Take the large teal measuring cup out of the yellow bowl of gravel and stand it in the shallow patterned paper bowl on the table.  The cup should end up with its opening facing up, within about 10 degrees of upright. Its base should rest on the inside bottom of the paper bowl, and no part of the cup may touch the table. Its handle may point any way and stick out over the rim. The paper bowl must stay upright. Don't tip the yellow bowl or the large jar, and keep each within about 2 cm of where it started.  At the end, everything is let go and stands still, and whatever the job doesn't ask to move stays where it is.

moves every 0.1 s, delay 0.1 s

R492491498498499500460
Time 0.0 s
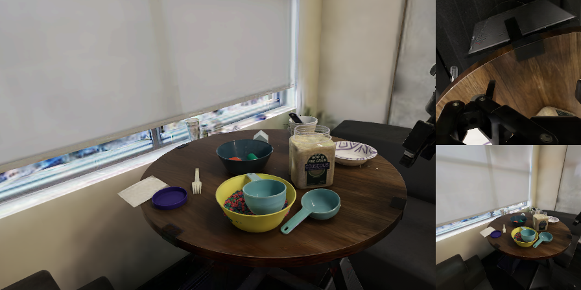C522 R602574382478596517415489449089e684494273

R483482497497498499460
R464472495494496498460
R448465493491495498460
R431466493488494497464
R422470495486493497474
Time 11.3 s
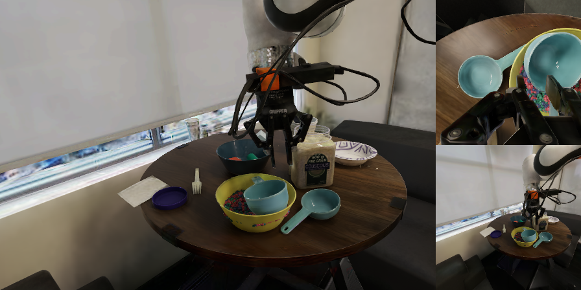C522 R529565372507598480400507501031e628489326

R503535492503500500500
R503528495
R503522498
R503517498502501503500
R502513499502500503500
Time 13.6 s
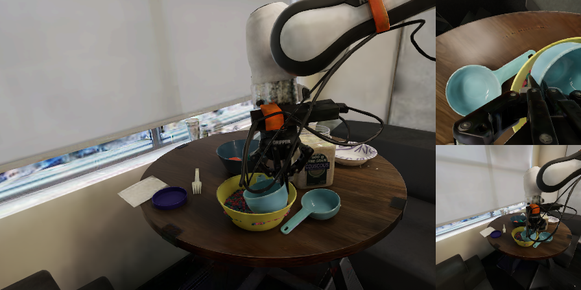C522 R530577369506598483400506501005e629488324

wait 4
R498490502
R497479505
R499461505500500502496
R500444504502499504496
R513429499504499507496
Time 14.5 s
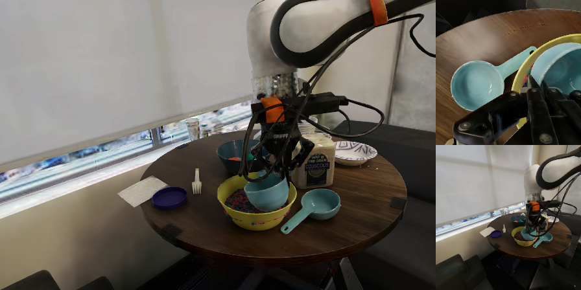C522 R530573371506598483400506502005e631487323

R527419492505499509496
R548423492506499510496
R565432493506499510496
R579451501506499510496
R586467507506499510496
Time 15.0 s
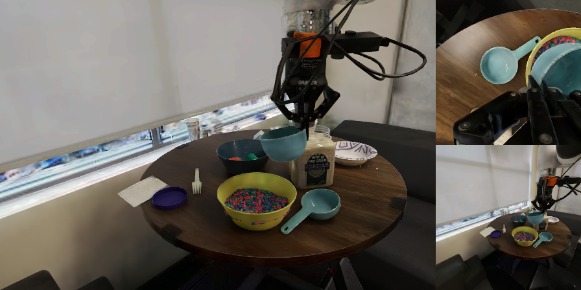C522 R542548373496599489400496501004e644483314

R586481517506499510496
R582490524506499510496
R574497533507499511496
R568501540508499512496
R562506548508499511496
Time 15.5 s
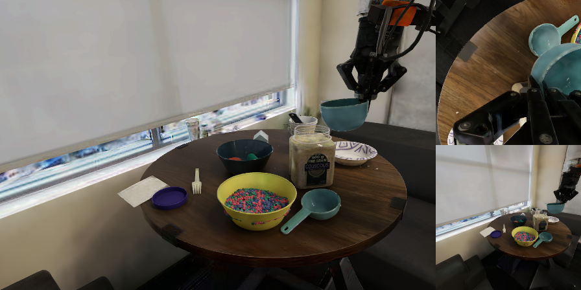C522 R575541384486599494401486501004e664482300

R557509554508499509496
R550513560507499506496
R545516565505499503496
R536522570504499501496
R529527576504499499496
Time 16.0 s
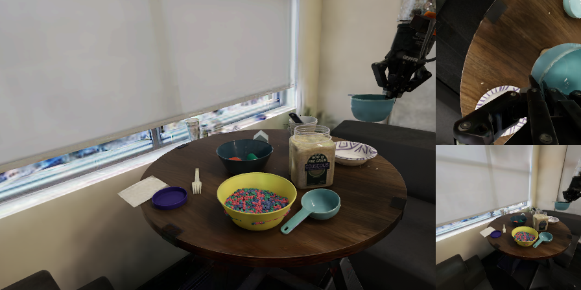C522 R599547405475597499403475501004e669483299

R518535579503499498496
R509541581503498498496
R497544570502498498496
R490544561
R485537546
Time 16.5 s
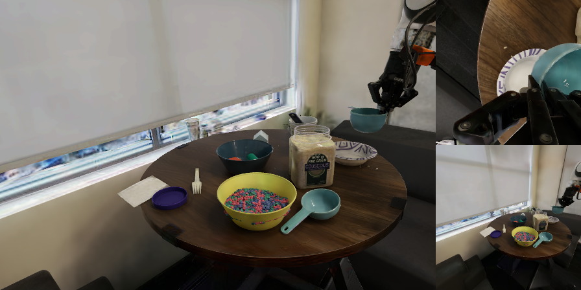C522 R609563429476597500403476501004e660482314

R484529535
R485517525503499500496
R487508518503499501496
R490499513503499501496
R491494510503499501496
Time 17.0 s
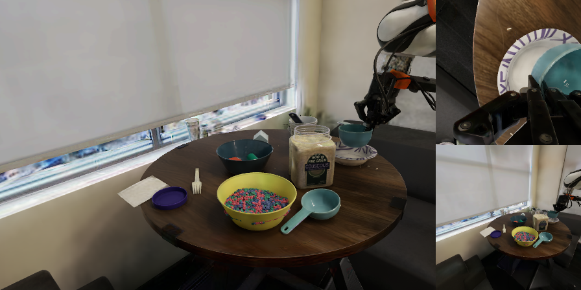C522 R606576437478597499403478501004e652484325

R492492509503499501496
R492491509503499501496
R492492509503499501496
R492492508503499501496
R492494507
R493496504
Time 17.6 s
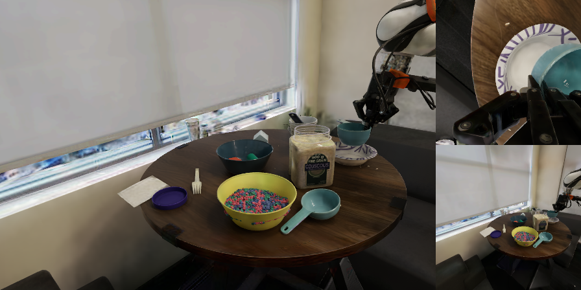C522 R606575439477597501403477500004e652484326

R494499502
R495501501
R497501500
hold
hold
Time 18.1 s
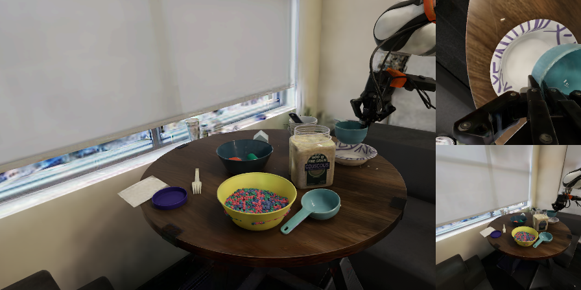C522 R604575440477597501403477499005e651484326

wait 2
R500501502
R500503504
R500505506
R500506508
R502507508
R504508508
R505508506
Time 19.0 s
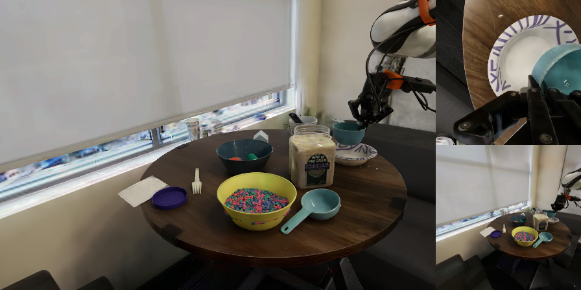C522 R603576442477597501403477500005e650484328

R506509506
R507509505
R507508505
R507509504
R507510503
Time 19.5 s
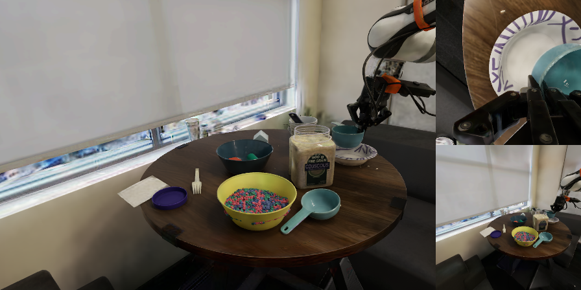C522 R603579443477597501403477500005e649485329

R507510502
R507511502
R506511501
R506511500
R506512499
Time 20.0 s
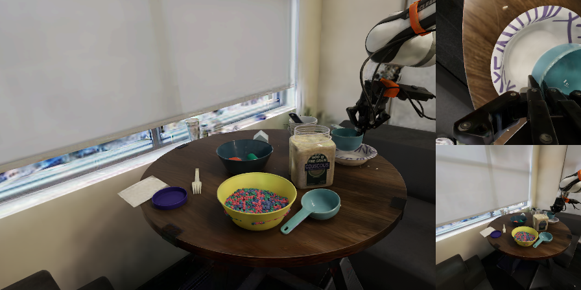C522 R604582444477597501403477500005e648485331

R507512498
R507512498
R507512498
R507512498
R507510497
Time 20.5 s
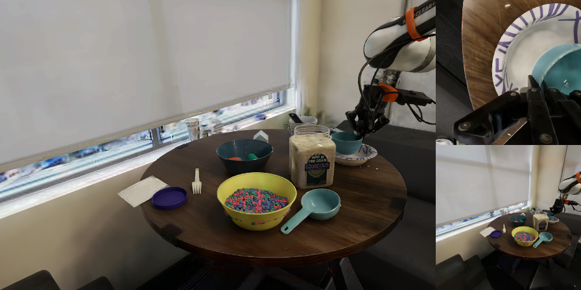C522 R604585444477597501403477500005e647486332

R506510497
R506509497
R506509497
R506509497
R506510497
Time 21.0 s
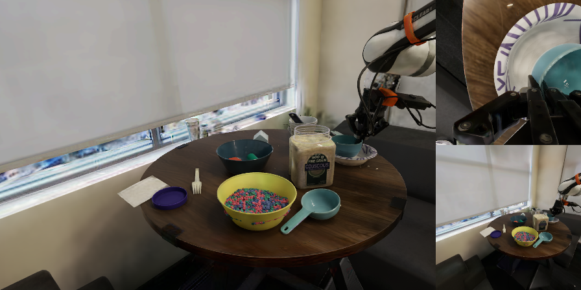C522 R604588444477597501403477500005e646486333

R506510498
R506510498
R506510498
R506510497
R506511497
